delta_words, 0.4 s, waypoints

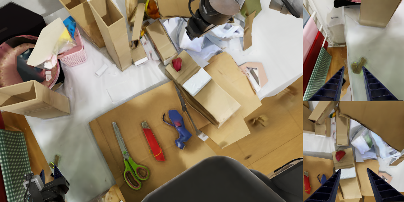R 144 774 367, -14 98 11, 83 6 56, 59. L -342 951 -38, -30 60 74, 93 0 38, 41. Camera 989, 0 98 20, 100 0 0

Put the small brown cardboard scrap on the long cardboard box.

R tipaway 0 open 1 L left 3 down 21 away 10 tipaway 0 close 3
